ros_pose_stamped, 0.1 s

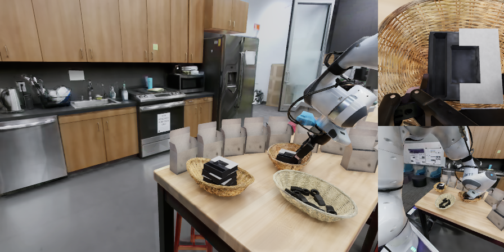R 552 -241 37, 45 24 -86, 42 -90 -3, 88. Camera 77 516 423, 84 -45 -31, -47 -88 1
pose: {position: {x: 0.5523, y: -0.2409, z: 0.0370}, orientation: {x: -0.942, y: -0.206, z: -0.254, w: 0.072}}
gripper: {position: 0.0877}

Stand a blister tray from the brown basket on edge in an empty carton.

pose: {position: {x: 0.5530, y: -0.2366, z: 0.0405}, orientation: {x: -0.940, y: -0.202, z: -0.269, w: 0.056}}
gripper: {position: 0.0874}
